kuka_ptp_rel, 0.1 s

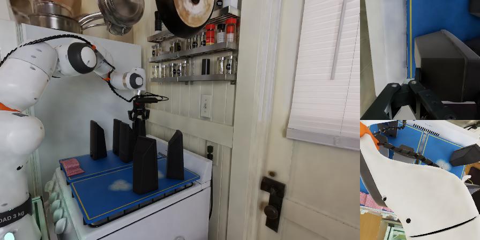R joints 40 37 -11 -74 6 110 -61, 614 396 205, 0 0 -100, -100 0 0, 59. Camera 72 -646 444, 63 75 -17, 77 -64 3

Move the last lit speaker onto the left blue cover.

PTP_REL {A1 0.00, A2 0.38, A3 0.00, A4 0.55, A5 0.07, A6 -0.17, A7 0.00}
GRIP(18.5)
